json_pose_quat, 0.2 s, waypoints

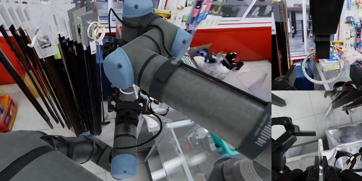R 478 -135 471, 0 0 -100, 97 -26 0, 7. L 471 -134 439, 96 -25 -7, -25 -97 0, 87. Camera 81 -5 972, 57 -24 -79, -24 -96 12
{"right": {"position": [0.478, -0.135, 0.471], "rotation": [0.000, -0.792, -0.610, 0.000], "gripper": 0.007}, "left": {"position": [0.471, -0.134, 0.439], "rotation": [0.089, 0.726, -0.092, 0.676], "gripper": 0.087}}

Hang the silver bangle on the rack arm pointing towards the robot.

{"right": {"rotation": [0.001, -0.792, -0.610, 0.000], "gripper": 0.000}, "left": {"position": [0.483, -0.137, 0.441], "rotation": [0.089, 0.727, -0.093, 0.675], "gripper": 0.084}}
